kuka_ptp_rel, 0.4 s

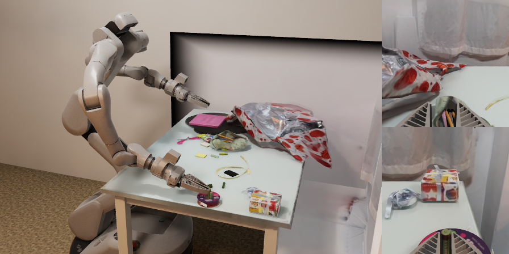R joints 14 -68 -142 -102 66 56 -48, 538 -347 47, 95 0 -32, 0 -100 0, 8. L joints 128 -3 -8 -163 -5 17 -5, 342 253 211, 93 -1 -36, -1 -100 1, 26. Camera 975 -1732 845, -32 88 -34, 94 34 0

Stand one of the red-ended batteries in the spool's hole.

R: PTP_REL {A1 -0.85, A2 1.34, A3 0.60, A4 0.96, A5 0.42, A6 0.28, A7 -0.41}
R: GRIP(4.9)
L: GRIP(27.1)
